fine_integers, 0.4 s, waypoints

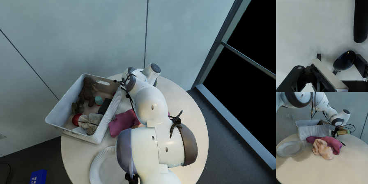R 728 -222 13, 39 28 -88, -59 80 -1, 63. Camera 159 3 768, 56 -28 -78, -44 -90 0
72778,-22184,1270,-8331,25228,2027,6276

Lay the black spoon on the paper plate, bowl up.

74022,-22061,1413,-7658,25245,2018,6313
